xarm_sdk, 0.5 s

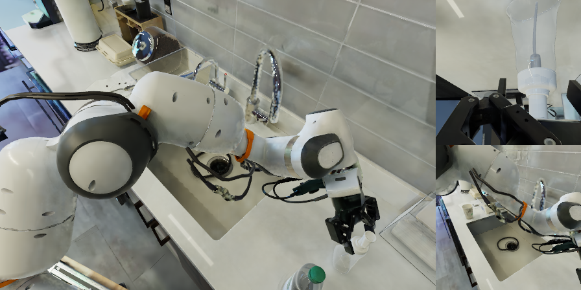R 395 -571 128, -45 -54 -71, 77 -63 -1, 71. Camera 71 -327 762, 58 24 -77, 39 -92 0
arm.set_servo_cartesian([394.5, -570.8, 127.5, -179.5, 45.0, 51.2])
arm.set_gripper_position(686)

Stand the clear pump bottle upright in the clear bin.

arm.set_servo_cartesian([394.6, -570.8, 127.4, -179.4, 45.0, 51.3])
arm.set_gripper_position(304)
